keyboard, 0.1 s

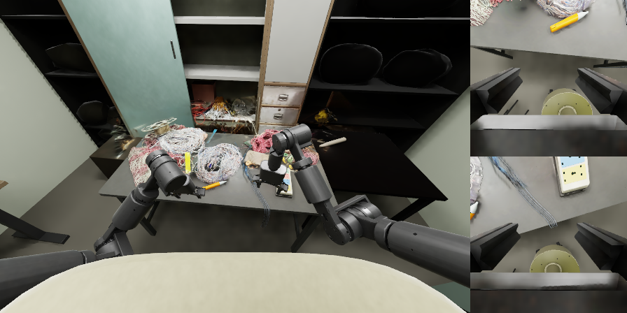R 158 625 446, 8 98 20, 92 1 -38, 78. L -200 617 402, 1 96 29, 100 0 -1, 78. Base. Camera 800, 0 68 73, 100 0 0

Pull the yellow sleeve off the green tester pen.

B 5 0 0.0
